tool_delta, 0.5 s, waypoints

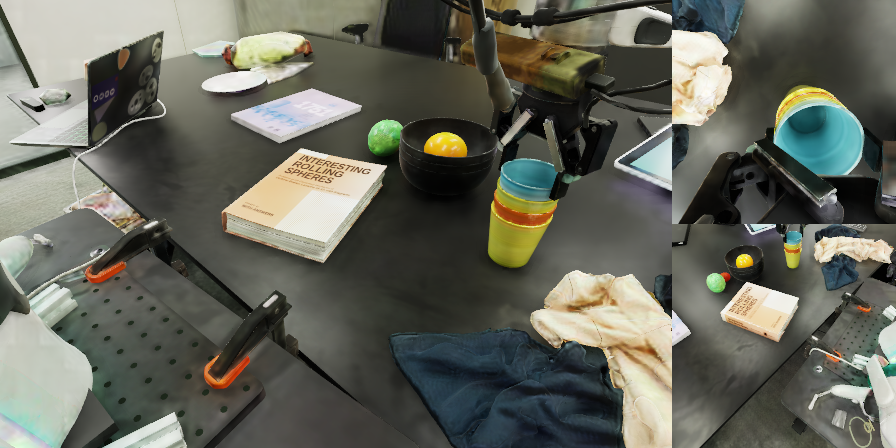R 244 270 453, 1 100 0, -47 0 88, 78. Camera 401, -1 59 81, 100 2 0

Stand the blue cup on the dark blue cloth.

R521502400500500500460
